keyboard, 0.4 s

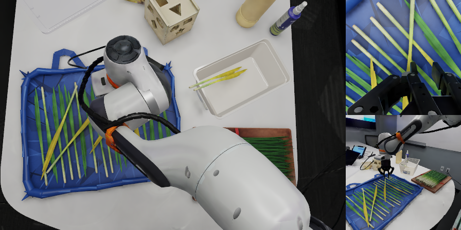R -31 772 188, 0 100 -4, 85 -3 -53, 27. Camera 853, 15 97 17, 99 -15 0

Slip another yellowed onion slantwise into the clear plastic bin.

> d1 f17 x1
